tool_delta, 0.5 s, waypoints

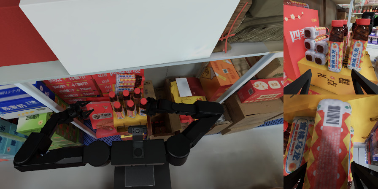R -8 985 411, -74 63 22, -21 9 -97, 69. L -362 969 414, 89 1 45, 45 -1 -89, 67. Camera 1699, -2 89 46, 100 2 0

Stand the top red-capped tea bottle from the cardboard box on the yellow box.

R501501503499503500504 L499500500501500500501
